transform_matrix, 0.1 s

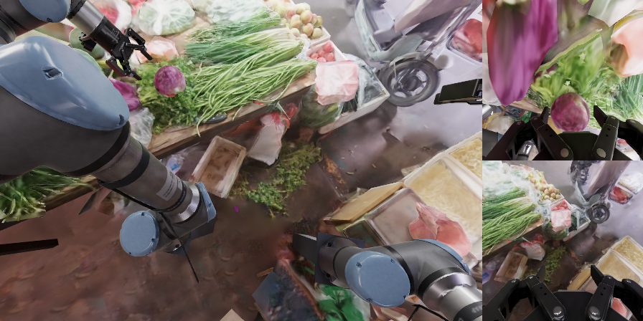R 374 -364 401, 44 -1 -90, -1 -100 1, 88. L 528 456 212, -6 -42 -91, 99 -15 0, 87. Camera 89 5 766, 27 11 -96, 16 -98 -6
right matrix: 0.899 -0.006 0.438 0.374 -0.002 -1.000 -0.009 -0.364 0.438 0.007 -0.899 0.401; gripper: 0.088
left matrix: 0.136 0.989 -0.062 0.528 0.895 -0.149 -0.421 0.456 -0.425 0.001 -0.905 0.212; gripper: 0.087

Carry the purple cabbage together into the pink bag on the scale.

right matrix: 0.899 -0.031 0.436 0.382 -0.036 -0.999 0.004 -0.354 0.436 -0.019 -0.900 0.402
left matrix: 0.135 0.989 -0.062 0.528 0.895 -0.149 -0.422 0.456 -0.426 0.001 -0.905 0.212
